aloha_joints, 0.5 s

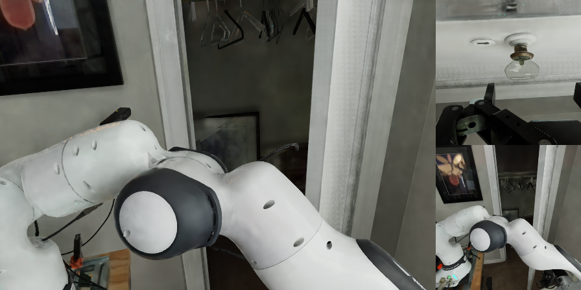R joints -23 68 -17 -74 90 68 -50, 644 -103 123, 27 96 3, 3 -4 100, 85. Camera 265 -498 647, 21 90 -39, 97 -25 -6
[-0.394, 1.195, -0.288, -1.290, 1.564, 1.193, -0.873, 1.00]

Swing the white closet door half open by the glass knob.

[-0.361, 1.153, -0.313, -1.346, 1.563, 1.208, -0.920, 0.99]
